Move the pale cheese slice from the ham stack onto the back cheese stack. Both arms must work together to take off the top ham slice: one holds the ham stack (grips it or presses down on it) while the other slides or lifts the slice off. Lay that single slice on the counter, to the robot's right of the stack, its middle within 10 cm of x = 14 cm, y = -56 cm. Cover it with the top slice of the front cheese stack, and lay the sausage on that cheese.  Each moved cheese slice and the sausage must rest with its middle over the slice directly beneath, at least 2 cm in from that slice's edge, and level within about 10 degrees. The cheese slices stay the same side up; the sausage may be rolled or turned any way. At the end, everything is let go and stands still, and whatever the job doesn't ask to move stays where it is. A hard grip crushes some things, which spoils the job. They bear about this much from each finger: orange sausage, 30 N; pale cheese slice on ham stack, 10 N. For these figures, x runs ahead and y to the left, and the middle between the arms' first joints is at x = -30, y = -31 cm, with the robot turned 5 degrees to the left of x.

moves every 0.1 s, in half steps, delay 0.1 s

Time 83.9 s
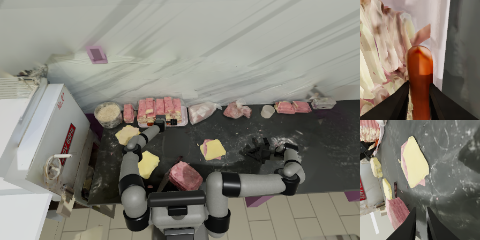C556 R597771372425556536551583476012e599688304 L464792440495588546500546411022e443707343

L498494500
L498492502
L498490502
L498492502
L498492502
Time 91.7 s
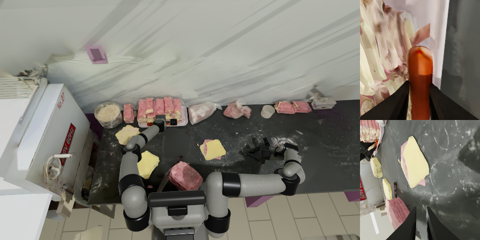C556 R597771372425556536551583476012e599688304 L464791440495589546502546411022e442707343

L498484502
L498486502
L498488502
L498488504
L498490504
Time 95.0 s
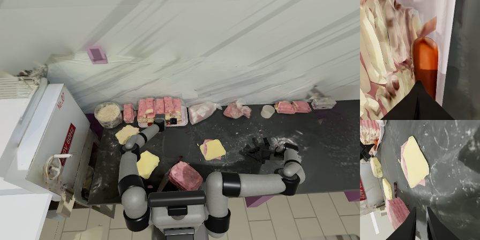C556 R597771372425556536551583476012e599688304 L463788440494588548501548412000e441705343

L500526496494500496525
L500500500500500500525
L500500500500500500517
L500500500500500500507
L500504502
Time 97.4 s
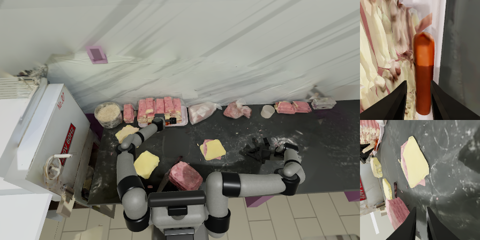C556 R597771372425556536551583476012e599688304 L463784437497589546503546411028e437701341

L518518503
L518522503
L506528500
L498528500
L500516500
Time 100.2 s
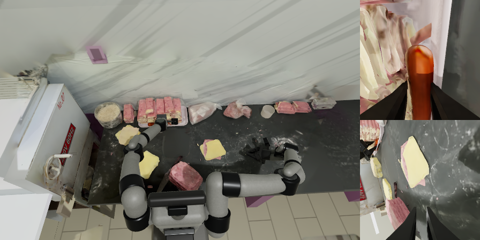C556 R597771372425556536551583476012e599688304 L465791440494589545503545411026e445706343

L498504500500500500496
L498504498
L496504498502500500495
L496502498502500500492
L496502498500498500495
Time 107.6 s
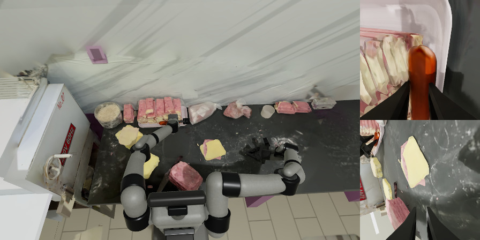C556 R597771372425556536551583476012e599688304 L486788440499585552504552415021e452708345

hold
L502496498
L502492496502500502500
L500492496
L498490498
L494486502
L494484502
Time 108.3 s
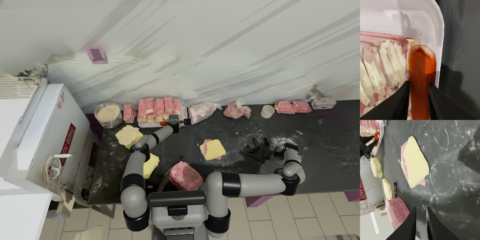C556 R597771372425556536551583476012e599688304 L487787439498585552504552415021e452708345

L496488502
L496494502
L496496502
L496496502
L496494504
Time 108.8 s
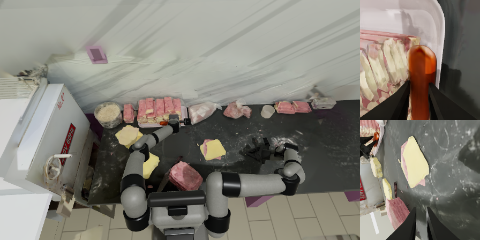C556 R597771372425556536551583476012e599688304 L487786439498585552504552415021e451707344

L498496504
hold
hold
hold
L502496496
L500490494
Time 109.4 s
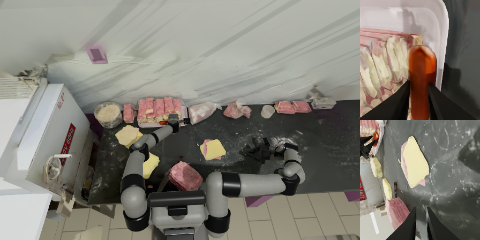C556 R597771372425556536551583476012e599688304 L487786439498585553504553415021e451707344

L498486494500500502500
L496484496
L501484490500498504500
L503482488
L505480486498500504500
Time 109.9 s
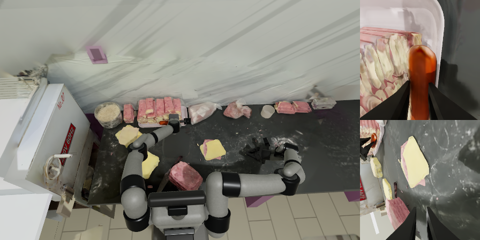C556 R597771372425556536551583476012e599688304 L487783437497585552504552415021e450705344

L503480486
L503488478496500504506
L508496468
L510506458
L508514456
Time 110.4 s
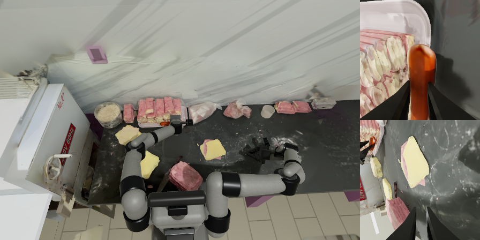C556 R597771372425556536551583476012e599688304 L490779431495586551502551414018e448702344

L504530462498500502493
L502542468496498504495
L500500500500500500495
L500500500500500500495
L500496502502500500495
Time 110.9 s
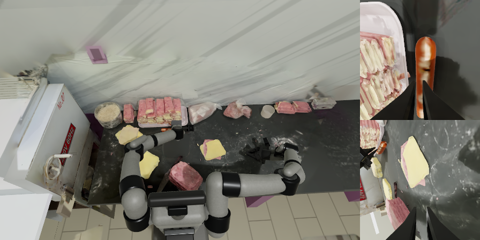C556 R597771372425556536551583476012e599688304 L491783426493586551501551414005e446703343

L496508496
L498508496
L498508496498500500528
L498508496498500500528
L498508496498500500518
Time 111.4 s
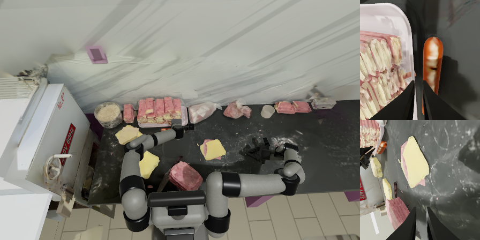C556 R597771372425556536551583476012e599688304 L491782426493585552502552415018e446702343

L498506496
L500504498
hold
hold
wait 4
L496500498488500499515
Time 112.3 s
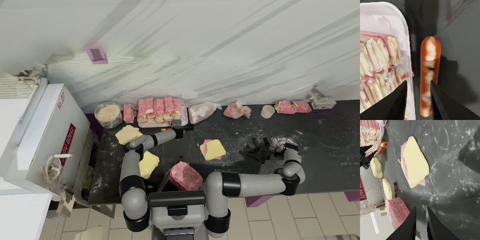C556 R597771372425556536551583476012e599688304 L490782426493585552502552414027e446702343

L492500498478500497515
L488492503468502496508
L488488503462502494500
L490482505460502494500
L490484505462504494500
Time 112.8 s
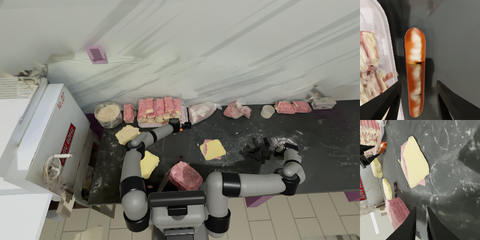C556 R597771372425556536551583476012e599688304 L487785424497597525503525403041e448699344

L490496505476504497500
L492506506490502499500
L498506502
L506504500
L504500500
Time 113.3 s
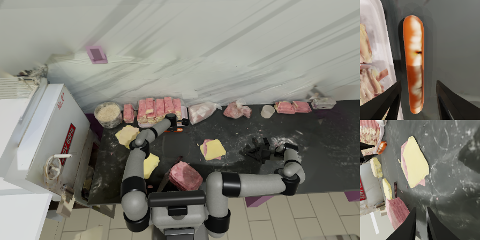C556 R597771372425556536551583476012e599688304 L484785425498599510502510401041e453699345

L504498502
L502498502
L504498500
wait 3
L500512504
L500526508
L500536506
L502534502
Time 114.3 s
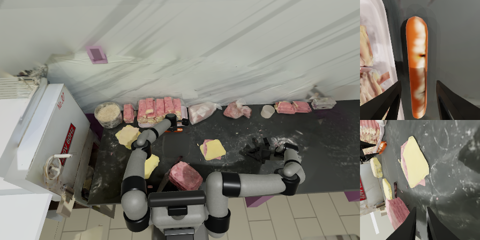C556 R597771372425556536551583476012e599688304 L484788426498599510502510401041e455700345

L504528502
L504526504
L502518502502500498495
L502508500502500498495
L500500502502500500491
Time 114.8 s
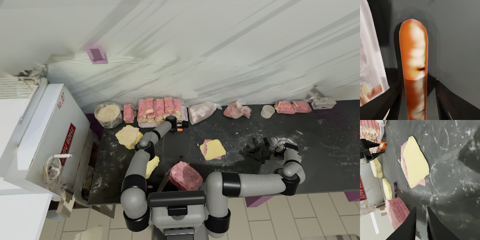C556 R597771372425556536551583476012e599688304 L484793426499600510502510400040e458704345

L496500502500500500491
L498500504500500500492
hold
hold
hold
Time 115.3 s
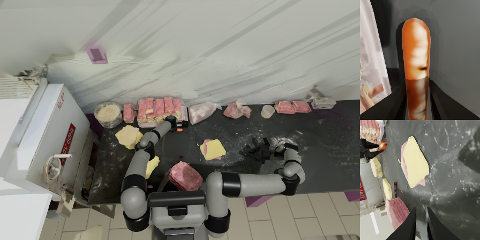C556 R597771372425556536551583476012e599688304 L484793427499599510502510401026e458704345

hold
L500500500500500500495
L500500500500500500495
L498500500500500500491
L498500500500500500491
L498500500500500500491
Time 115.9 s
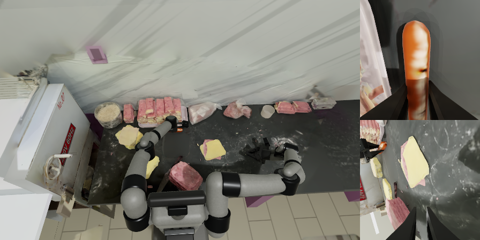C556 R597771372425556536551583476012e599688304 L484793427499599510501510401021e458704345

L500500500500500500491
L500500500500500500495
L500500500500500500495
L500500500500500500495
L500500500500500500505
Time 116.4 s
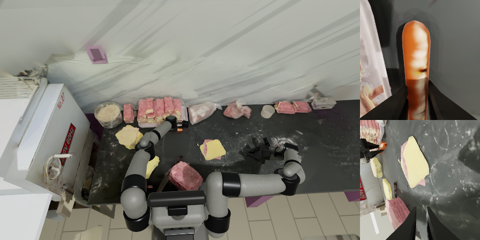C556 R597771372425556536551583476012e599688304 L484793427499599510501510401021e458704345

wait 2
L500482498
L502466494
L510450493
L514444493
L543444474
L572446458
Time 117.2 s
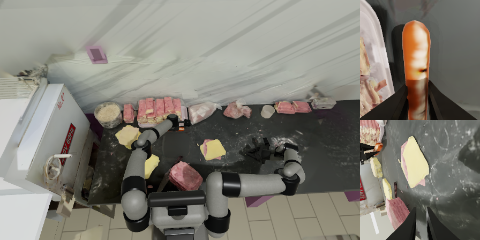C556 R597771372425556536551583476012e599688304 L487787424500599510501510401021e455700345

L595456451502510500500
L607464450504518500500
L607478444502524500500
L609486442502528500500
L609492442502528500500e534508500
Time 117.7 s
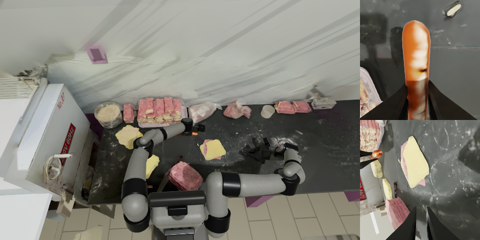C556 R597771372425556536551583476012e599688304 L511779410501600509489509401021e459695344

L609492442502528500500e538512500
L610498438500530500500
L610500436500530500500
L603514441500524500500
L595528447498518500500
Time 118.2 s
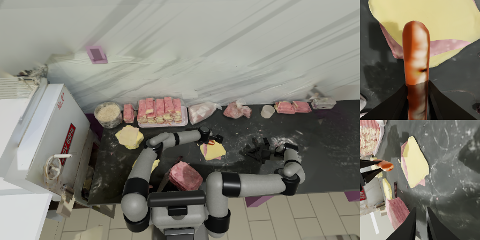C556 R597771372425556536551583476012e599688304 L538778395503599511465511407021e470697343

L570546460498510502500
L558554469
L537546480
L523532487
L510522499e504524498
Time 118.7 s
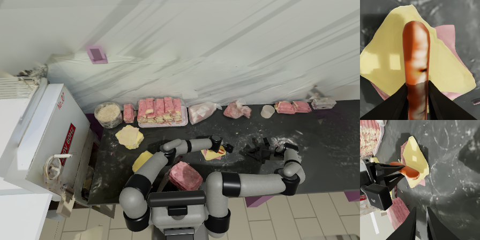C556 R597771372425556536551583476012e599688304 L552788388503600508459509409021e482704340

L504522502e500526500
L500514498
L500504498
hold
hold
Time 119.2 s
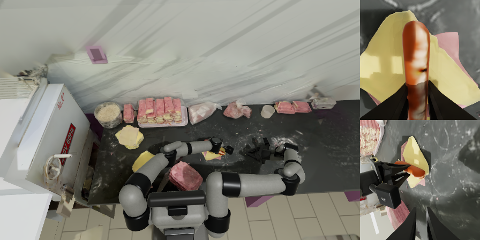C556 R597771372425556536551583476012e599688304 L553792388503599510459510410021e483708340

L500498500500498500518
L502498500500498500518
L500498500500500500511
hold
hold
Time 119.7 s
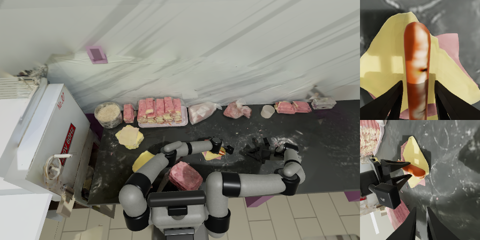C556 R597771372425556536551583476012e599688304 L553792388503599510459510409037e483708340

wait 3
L498484498
L498468496
L498452498
L494446498
L486438495
L480430491
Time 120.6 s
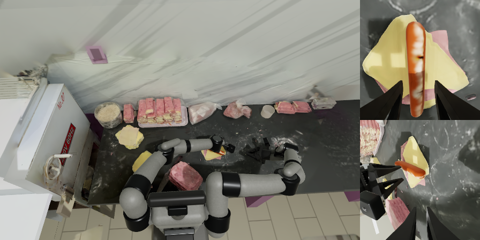C556 R597771372425556536551583476012e599688304 L553782386504600509458510410037e479702341

L473416487
L467406484
L470422490e460458504
L476444495e470472502
L486476499
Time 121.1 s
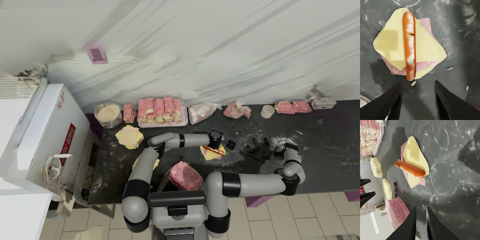C556 R597771372425556536551583476012e599688304 L548762381504600509459510410037e471691343

L492492502
hold
hold
hold
hold
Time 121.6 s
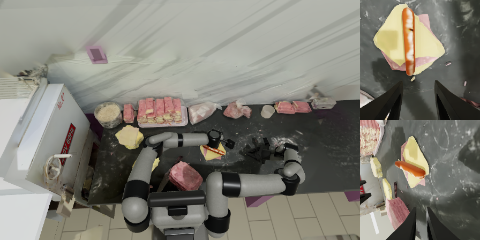C556 R597771372425556536551583476012e599688304 L547761381504599510459510409037e469690343

hold
hold
hold
hold
hold
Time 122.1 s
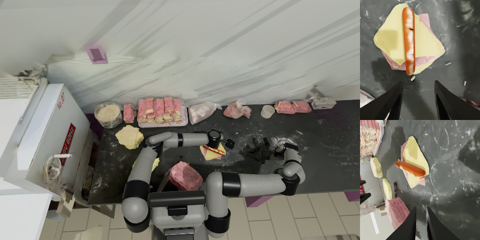C556 R597771372425556536551583476012e599688304 L546761381503599510459510409037e469690343

hold
hold
hold
hold
hold
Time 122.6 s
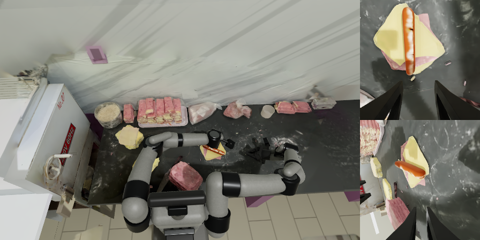C556 R597771372425556536551583476012e599688304 L546761381503599510459510409037e469690343

done
